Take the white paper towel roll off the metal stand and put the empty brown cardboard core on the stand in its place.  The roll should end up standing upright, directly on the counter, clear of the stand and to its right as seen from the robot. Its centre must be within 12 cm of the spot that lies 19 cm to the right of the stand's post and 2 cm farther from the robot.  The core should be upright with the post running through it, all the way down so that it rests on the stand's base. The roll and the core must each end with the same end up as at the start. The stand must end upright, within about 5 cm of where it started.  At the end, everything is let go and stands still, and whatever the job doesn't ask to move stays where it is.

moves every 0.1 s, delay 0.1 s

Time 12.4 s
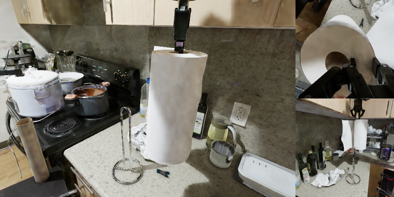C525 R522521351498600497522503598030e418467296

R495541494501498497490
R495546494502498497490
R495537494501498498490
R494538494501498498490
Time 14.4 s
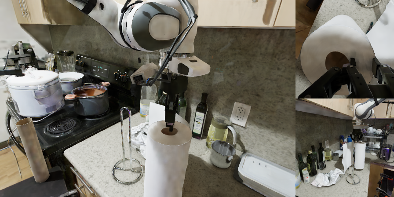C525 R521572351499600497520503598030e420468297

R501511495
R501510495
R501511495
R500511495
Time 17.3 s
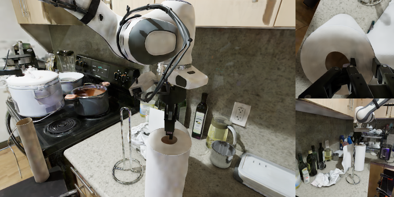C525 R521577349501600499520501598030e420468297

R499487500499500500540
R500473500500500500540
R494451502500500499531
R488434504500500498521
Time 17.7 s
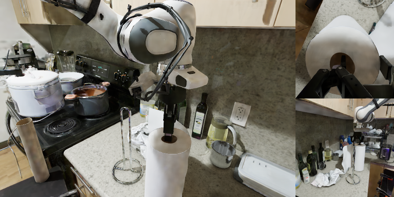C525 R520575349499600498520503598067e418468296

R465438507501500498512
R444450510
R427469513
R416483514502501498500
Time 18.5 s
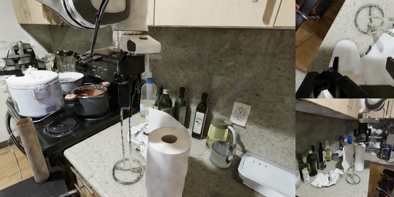C525 R482559354498600496517504598079e391471281

R414493509504503498500
R415493509504503497500
R415494509504502497500
R416495509504502497500
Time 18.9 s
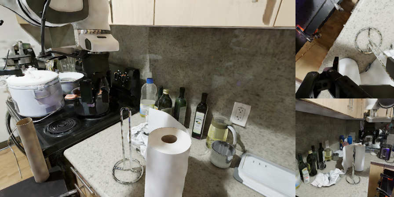C525 R461559357498600496518504598079e380476272

R416497508504502498500
R417498508504503498500
R418499508504503498500
R418500509504503498500
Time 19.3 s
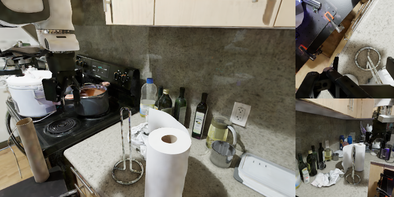C525 R433560360498600497518504598079e371485260

R420501509504502498500
R422502508504502498500
R433502507504502498500
R442502506503502499500
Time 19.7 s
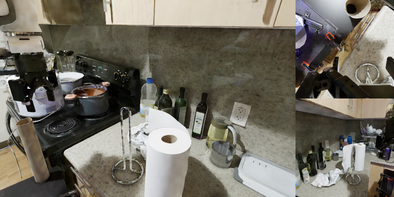C525 R414562363500600497518503598079e369491253

R455500505503502500500
R463499505503502500500
R474497504503502501500
R482495504503502501500
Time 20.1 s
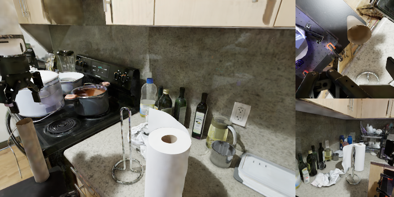C525 R404564363501600497518502598079e369493250

R487494503503502501500
R489494503503502501500
R489494503503502500500
R489494503503502500500
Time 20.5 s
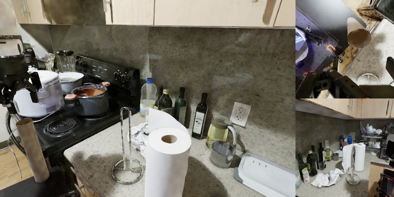C525 R403564364500600498519502598079e369494249

R491494503
R493495502
R496496501
R499498501
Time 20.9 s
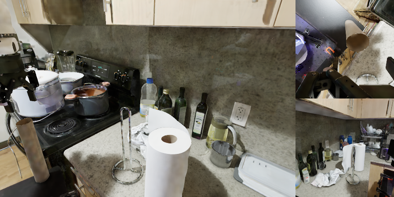C525 R401562364501600501520499598079e369495248

hold
hold
hold
R495514501
R491527502
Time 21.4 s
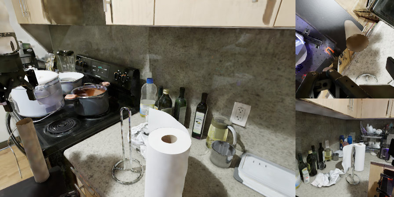C525 R400563364500600500520500598079e368495247

R492528502
R496533502
R498532503
R498531503
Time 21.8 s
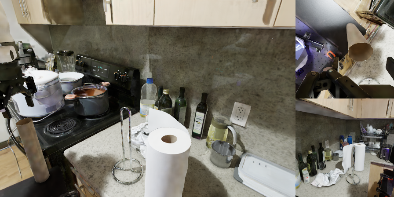C525 R397570364500600499520501598079e368495248

R498528503
R499521503
R500518503
R501516503
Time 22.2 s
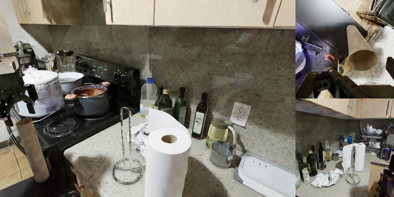C525 R397576364500600499520501598079e368495248

R501516503e500498503
R501516503e499499503
R502515503
R504515503
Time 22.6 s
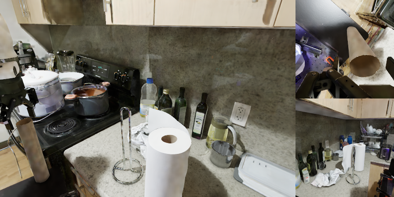C525 R396580364500600499521501598079e368494249

R505512503
R505510503
R505507503
R504505503
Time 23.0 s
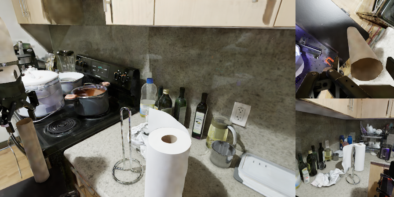C525 R396582364500600499521501598079e368494249

R504505504
R504505504
R503504502
R502503501
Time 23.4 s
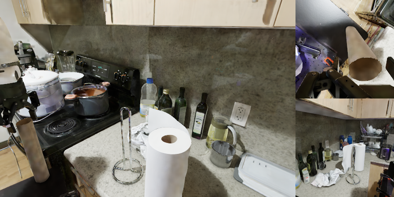C525 R397583365501600500521500598079e368494249

hold
hold
hold
hold
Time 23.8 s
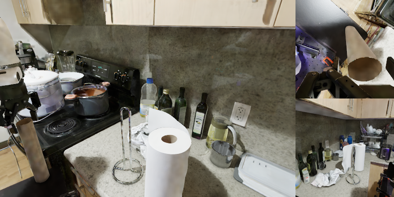C525 R397583365500600500520500598079e368494250

hold
R500500500500500500460
R500500500500500500460
R500500500500500500460
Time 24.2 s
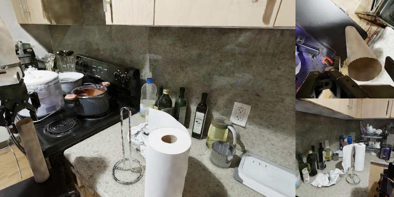C525 R397583365500600500520500598060e368494250

R500500500500500500460
R500500500500500500460
R500500500500500500460
R500500500500500500460
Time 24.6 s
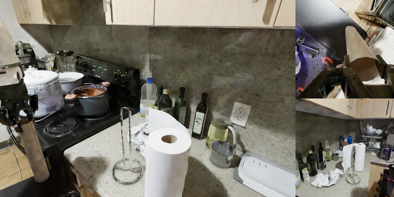C525 R397583365500600500520500598047e368494250

R500500500500500500460
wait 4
R502487500
R505474500
R509453501
R514435499
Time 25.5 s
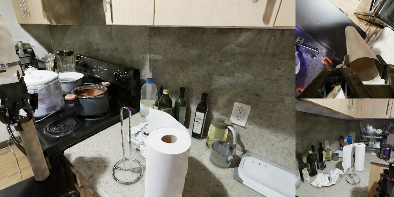C525 R397577366499600501519499598047e368494249

R517423499
R520417499
R522415498
R522415497
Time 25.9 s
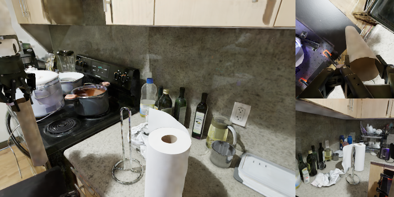C525 R401555367499600503519498598047e368494249

R525416497497501499490
R526418498497501499490
R532420499496502499490
R537422501496502500490
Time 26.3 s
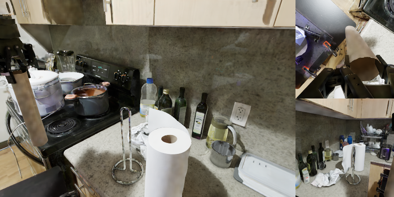C525 R405534367500600504518496598047e369491253

R545425502495502500490
R551428503495502500490
R560435504495502500490
R566440504495502500490
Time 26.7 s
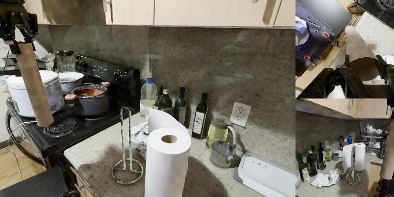C525 R417514368501600504518496598047e373484261

R573449504495502501490
R577456504495502501490
R581466505495502501490
R584473504495502500490
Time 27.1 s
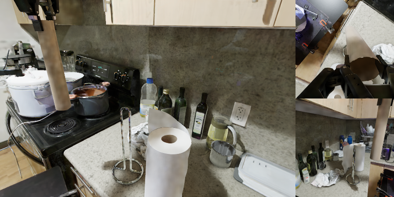C525 R437502371500600504518496598047e382476271

R585482504495502500490
R586487503496502500490
R585492503496502500490
R585495504497503500490
